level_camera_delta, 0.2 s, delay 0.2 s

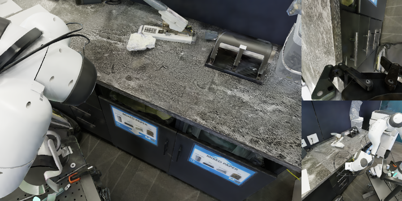R -445 772 664, 23 82 53, -38 58 -72, 87. Camera 757, 0 81 58, 100 0 0

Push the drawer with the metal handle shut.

done
